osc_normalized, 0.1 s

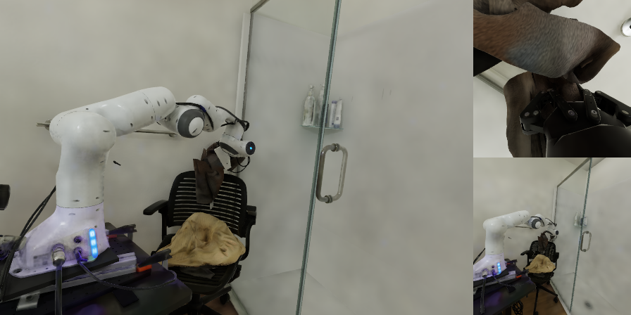R 843 344 368, 29 95 -15, -48 28 83, 52. Camera -196 -744 518, 73 67 -12, 68 -73 7

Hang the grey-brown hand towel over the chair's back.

[-0.001, 0.002, -0.019, 0.011, 0.006, -0.002, 0.54]
